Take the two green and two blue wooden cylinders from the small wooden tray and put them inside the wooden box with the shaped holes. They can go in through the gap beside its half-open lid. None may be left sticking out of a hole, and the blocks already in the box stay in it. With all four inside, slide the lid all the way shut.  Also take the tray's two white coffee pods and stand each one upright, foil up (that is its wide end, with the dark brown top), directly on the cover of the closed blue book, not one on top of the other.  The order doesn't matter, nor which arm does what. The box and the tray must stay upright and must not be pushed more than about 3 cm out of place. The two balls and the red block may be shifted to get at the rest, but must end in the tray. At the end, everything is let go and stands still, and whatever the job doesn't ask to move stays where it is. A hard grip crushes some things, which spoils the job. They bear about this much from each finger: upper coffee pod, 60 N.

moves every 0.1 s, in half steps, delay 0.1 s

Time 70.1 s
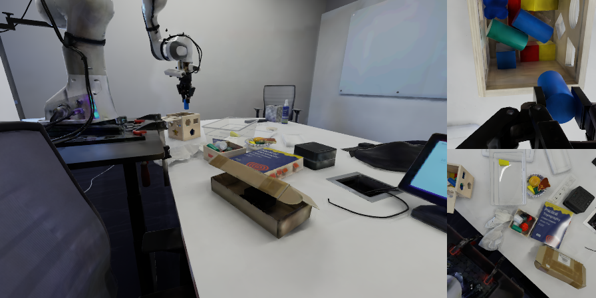C518 R442527560495599513421488560030e410384474

R501500494
R499500496
R498500497
hold
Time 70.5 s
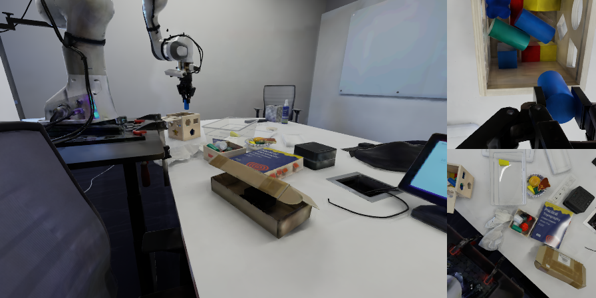C518 R442527559494599512420488559030e411384474

hold
hold
hold
hold
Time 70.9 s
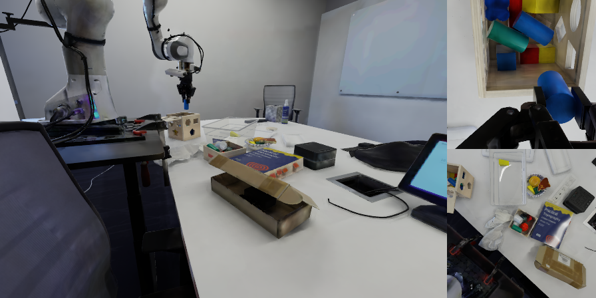C518 R442527559493599512420487559030e411384474

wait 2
R493502478490502490490
R491504454480504483490
R485506436471504474490
R479504424469506471490
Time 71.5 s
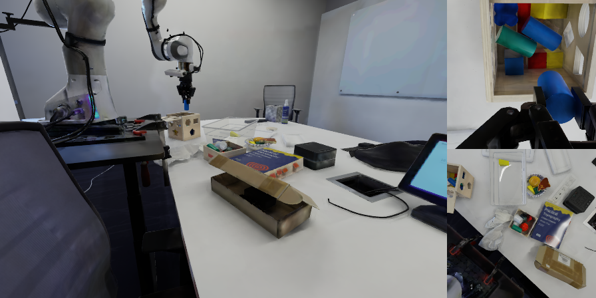C518 R442528556497600506420494559030e408384475

R478504419468506469490
R481502417469508471490
R488520437479506478490
R494538458489506485490
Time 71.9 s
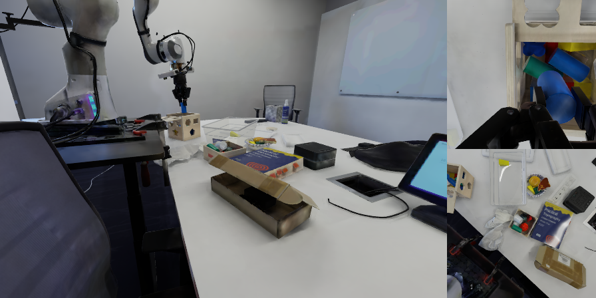C518 R439531546510599489421515560030e400384477

R500556473496504491490
R504570485500502493490
R506578495502502493490
R504580502504502495490
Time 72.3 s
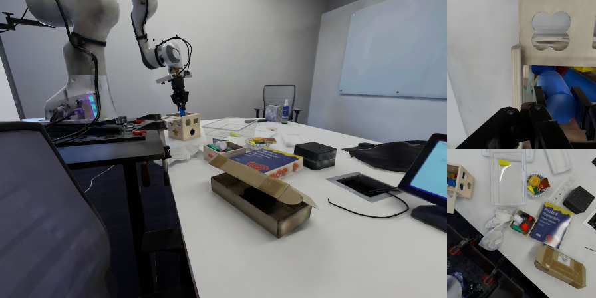C518 R438538541513598484422520560030e398387480

R503582508504502495490
R501580512505502496490
R498568514506502498490
R496554515506502498490
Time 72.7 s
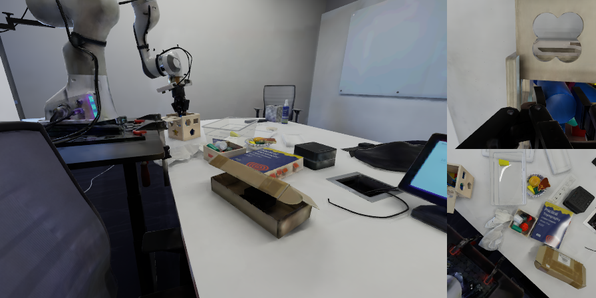C518 R439550540515597483423522559030e399394487

R493538515507502500490
R493526515507504500490
R492516513507504500490
R491514512506504501490
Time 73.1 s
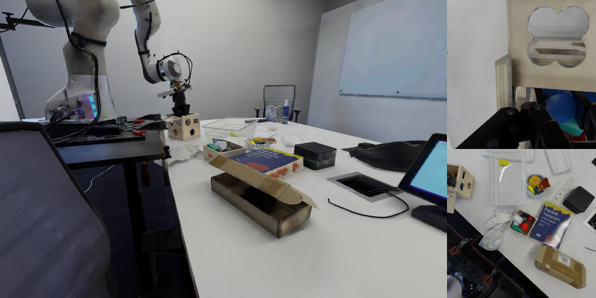C518 R440554541516597483423523559030e399397490

R492512509506504501514
R492512509506504501508
R490510507506504501508
R490510507506504501500
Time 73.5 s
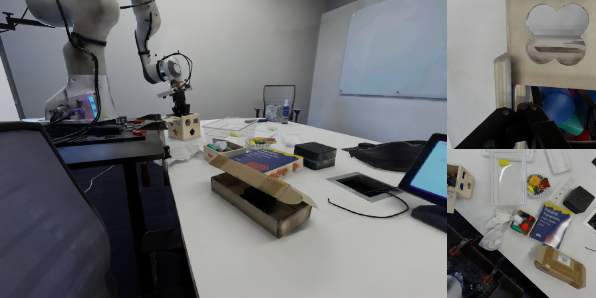C518 R440554541516597483423523559036e399398490

R492490506506502501500
R495472506
R495444506
R494418505
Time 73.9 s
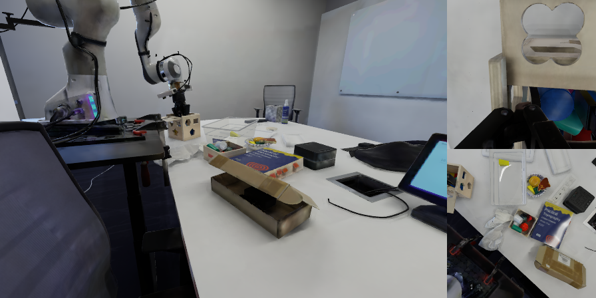C518 R440554542516598484423522560037e399397489

R493390498503502500532
R492370486501502502531
R492396479498500501529
R490428473498498501520
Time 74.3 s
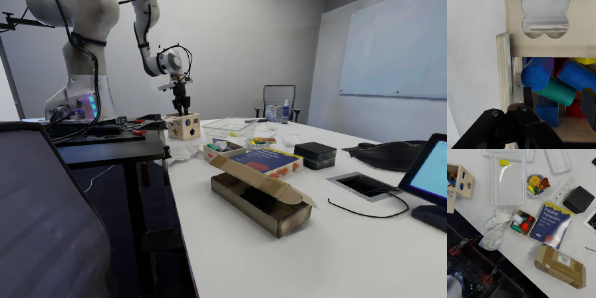C518 R440541546514598486424520562057e399391484

R489460471497496500511
R491480472
R494488475
R495486479
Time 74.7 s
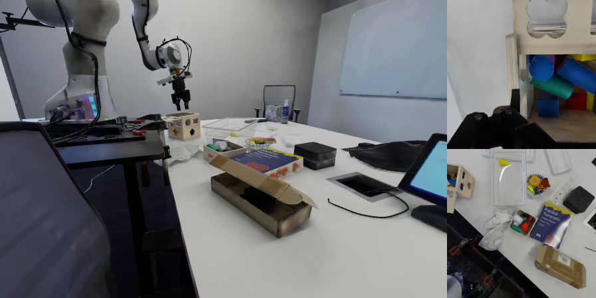C518 R439537544514598486424520562068e399387481

R494484485
R495484489
R498488494
R500494497
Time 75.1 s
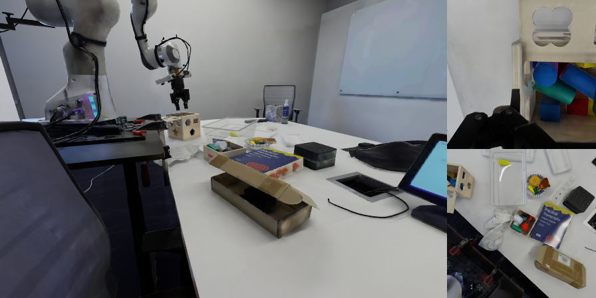C518 R439536542515598485423521560068e398386480

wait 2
R500504503
R500504503
R500504503
R500504503
R500504503
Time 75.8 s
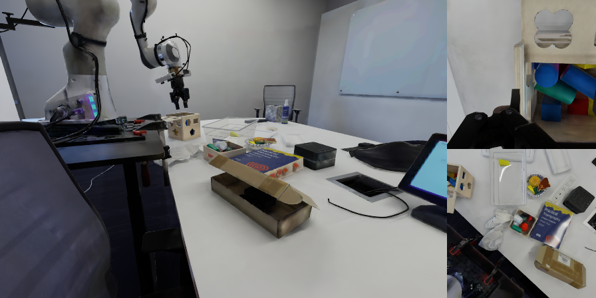C518 R439535542515598485423521560068e398385479

R500504503
R501504502
R501504502
R501504502
R501504502
R501504502
R502504503
R501502504
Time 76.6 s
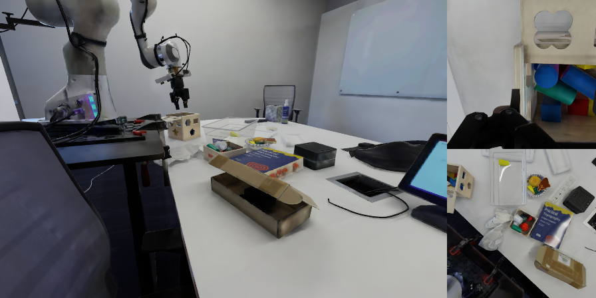C518 R439535541515598485423521561068e398385479

R501502504
R501500504
R501500504
hold
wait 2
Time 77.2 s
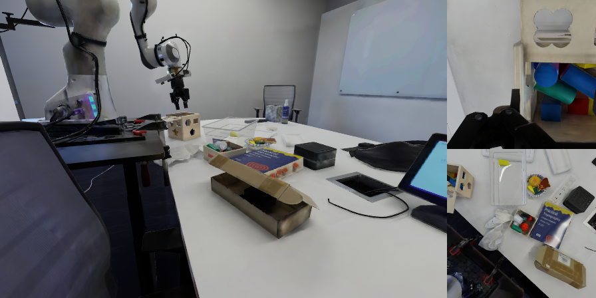C518 R439536542515598485423521560068e399385479

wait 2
R506502495e504500499
R524504482498504504500e516502498
R553510461495506506500e536502496
R587516433493508510500e560504491
R614520409492510516500e581506482
R631524384491512522500e599506472
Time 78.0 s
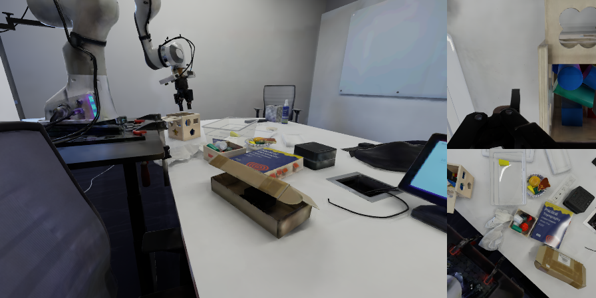C518 R447537536513598482425521563068e403386478

R634526362493514528500e610506461
R630528345495514531500e618508448
R620528332499516533500e619508435
R607528325503516535500e616508422
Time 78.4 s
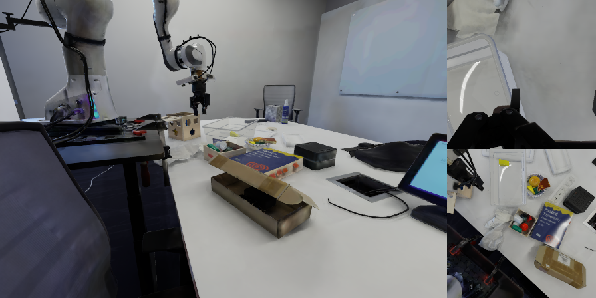C518 R470541513501597476429517568068e419387473

R589526321509518536500e610508410
R572524321513518535500e601508401
R557520327516518533500e591508394
R540518339520516530500e577508392
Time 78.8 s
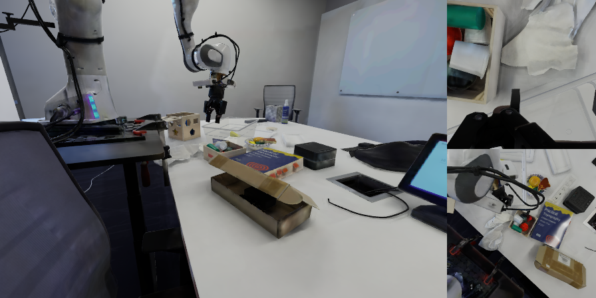C518 R486545483483596478435506576068e436389460

R526514357522514526500e562506395
R514510378521512522500e548506403
R506508404520510517500e536504417
R500506433519508513500e523504433
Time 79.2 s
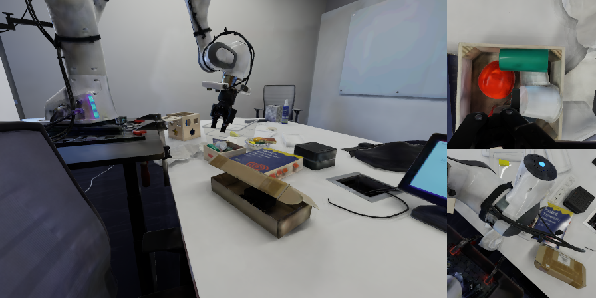C518 R492548455469594488443492581068e446390444

R496502464517506510500e514502455
R493500490512502506500e507500475
R493498508508500504500
R493498515507500502500
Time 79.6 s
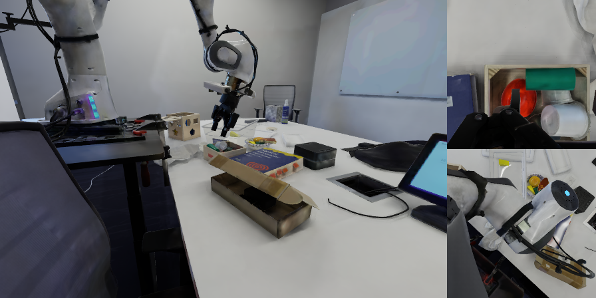C518 R492549449466594492445487583068e448390438

R495498514507500502500
R496498508507500502500
R498498507507500502500
R498498504
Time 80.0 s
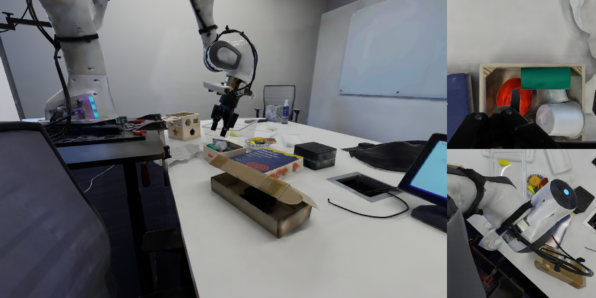C518 R492549450465593493445485582068e448390438

hold
hold
hold
hold
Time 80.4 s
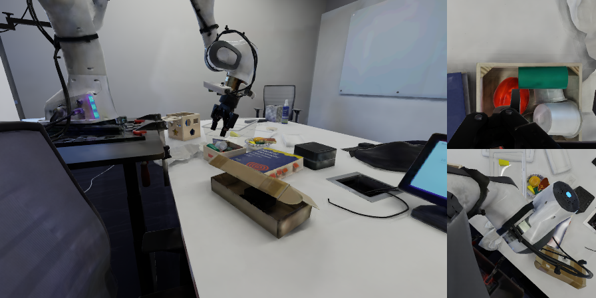C518 R492549450464593495445483582068e449390437

hold
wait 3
R499526498488498504500
R498550497479496508500
R502552496479496508500
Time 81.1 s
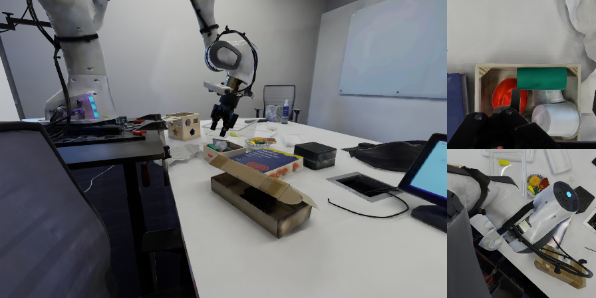C518 R491550451462592494445483582068e450392438

R501560492479498505500
R501560487482498503500
R503544483484498499500
R500538480486498498500
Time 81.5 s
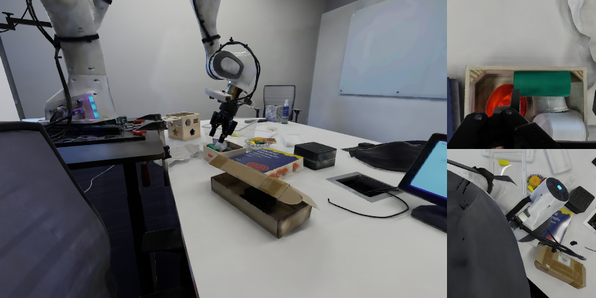C518 R489556452459591489445485582068e453397441

R500534480488500497500
R500532483489500495500
R500530483491500494500
R503530483492498493500
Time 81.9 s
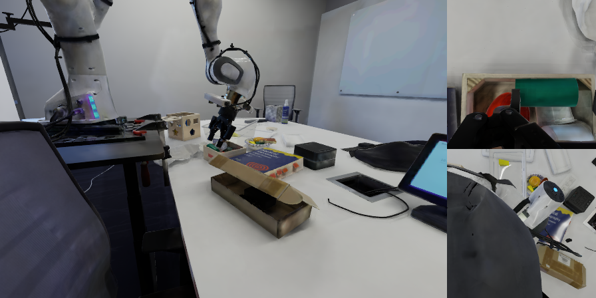C518 R487560451457590487445485582068e455400442

R504528485492498493500
R504526485492498493500
R501526484492498493500
R501526484492498493500
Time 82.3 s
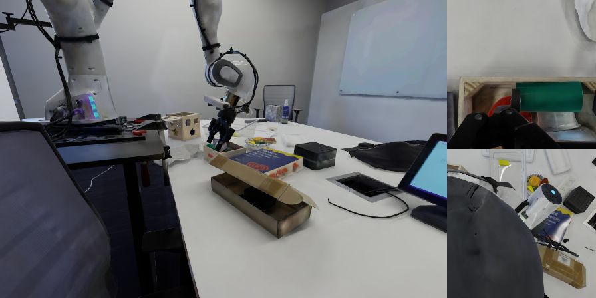C518 R487562450457589487445485582068e456402443

R501524484492498493500
R501520484492498493500
R502518486492498493500
R502516486492498493500
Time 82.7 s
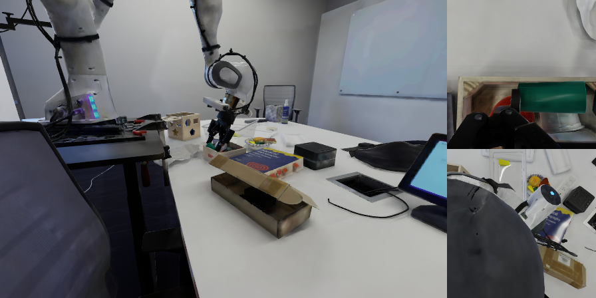C518 R486564450457590487445485582068e456403443

R502514486492498493500
R502512489494498495500
R501506494495500496500
hold
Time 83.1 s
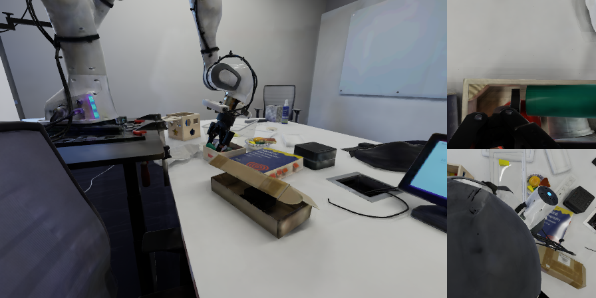C518 R486566449459590485444489582068e457404444

R502496499
R502494499
R500494497
R499494498
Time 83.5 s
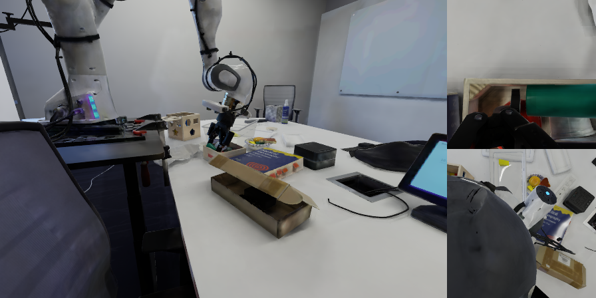C518 R487566449460590484444490582068e457404445

R500494500
R500494500
R500494500
R498494501
R498494501
R498496501
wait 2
